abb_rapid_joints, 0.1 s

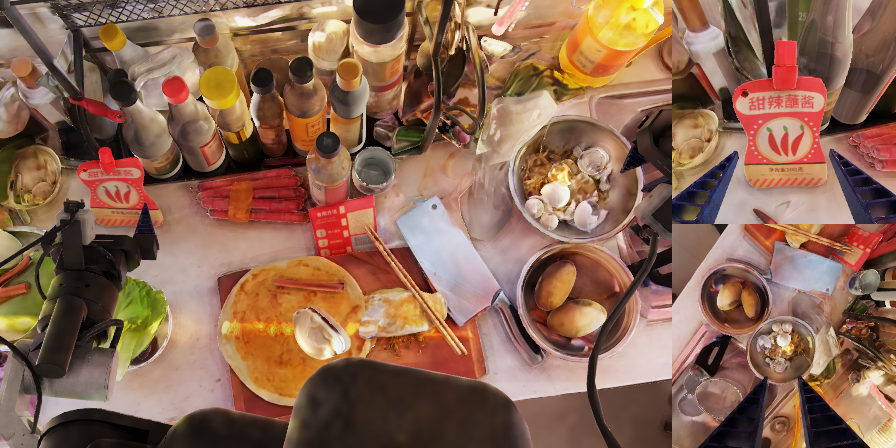R joints -117 -79 101 -80 -124 83 144, 424 -278 323, -5 19 -98, 50 85 14, 32. L joints 35 22 11 -127 18 27 80, 320 401 97, 87 15 -47, 16 -99 -3, 93. Camera 137 27 1096, 21 4 -98, 18 -98 0
T_ROB_R: MoveAbsJ [-117.3,-78.9,100.7,-80.5,-124.3,83.0,144.2], vmax, fine, tool0;
T_ROB_R: g_MoveTo 31.7;
T_ROB_L: MoveAbsJ [34.6,22.2,10.8,-127.3,18.3,26.6,80.2], vmax, fine, tool0;
T_ROB_L: g_MoveTo 92.9;

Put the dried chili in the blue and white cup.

T_ROB_R: g_MoveTo 31.8;
T_ROB_L: MoveAbsJ [35.4,22.2,11.0,-128.0,18.5,26.4,80.1], vmax, fine, tool0;
T_ROB_L: g_MoveTo 94.3;
